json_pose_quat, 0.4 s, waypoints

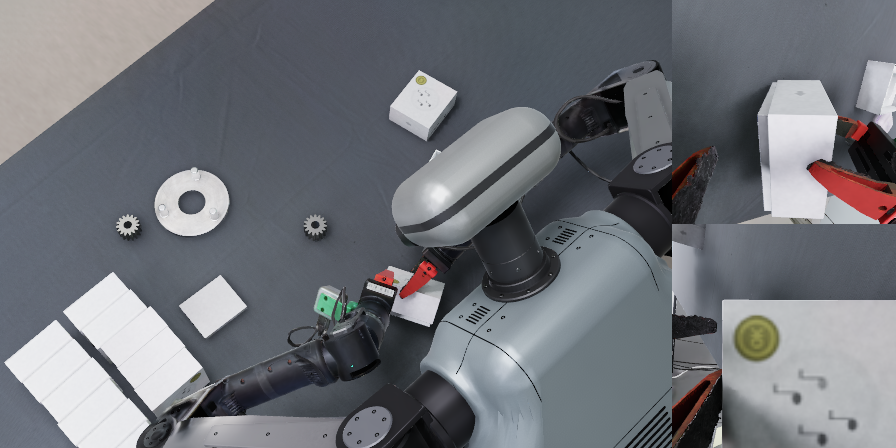R 223 -36 61, 6 81 -58, 31 -57 -76, 88. L 216 37 115, 31 -56 -77, 37 -68 64, 91. Camera -81 399 1390, 32 -28 -90, -66 -75 0
{"right": {"position": [0.223, -0.036, 0.061], "rotation": [0.448, -0.880, -0.126, -0.097], "gripper": 0.088}, "left": {"position": [0.216, 0.037, 0.115], "rotation": [0.328, 0.911, 0.233, 0.085], "gripper": 0.091}}

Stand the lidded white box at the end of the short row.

{"right": {"gripper": 0.046}, "left": {"position": [0.231, 0.007, 0.075], "rotation": [0.329, 0.911, 0.234, 0.086], "gripper": 0.092}}
